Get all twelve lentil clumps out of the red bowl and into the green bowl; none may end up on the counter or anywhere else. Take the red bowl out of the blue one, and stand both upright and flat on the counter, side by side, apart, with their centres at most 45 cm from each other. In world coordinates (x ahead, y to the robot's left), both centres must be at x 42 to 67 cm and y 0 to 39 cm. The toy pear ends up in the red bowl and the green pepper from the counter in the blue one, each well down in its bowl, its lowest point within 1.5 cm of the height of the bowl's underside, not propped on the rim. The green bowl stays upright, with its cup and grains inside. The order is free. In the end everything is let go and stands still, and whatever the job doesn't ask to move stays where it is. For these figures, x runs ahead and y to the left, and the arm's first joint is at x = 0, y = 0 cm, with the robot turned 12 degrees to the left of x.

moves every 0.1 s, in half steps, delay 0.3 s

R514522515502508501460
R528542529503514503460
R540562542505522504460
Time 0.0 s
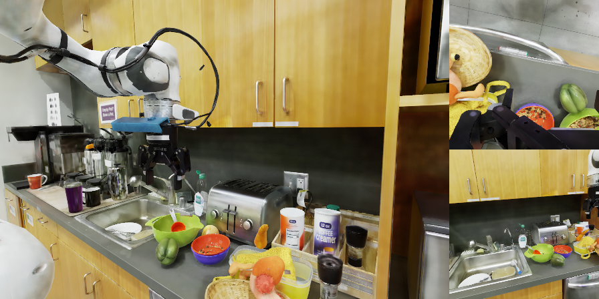C506 R460542394497600500410497544087e412461286

R549576550505526507460
R549582553506528508463
R537562543505522507473
R536560541505522507482
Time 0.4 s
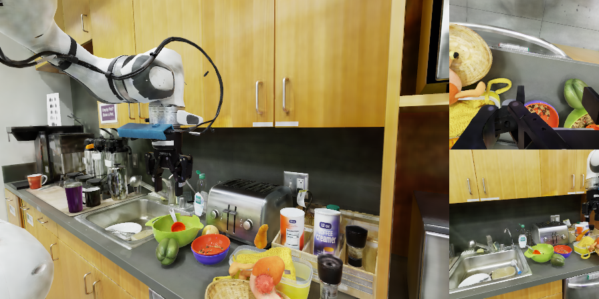C506 R464548398497600502413496550056e415459291

R537558545506524505491
R542562552506526505500
R536548541505522504500
R539552544505522507500
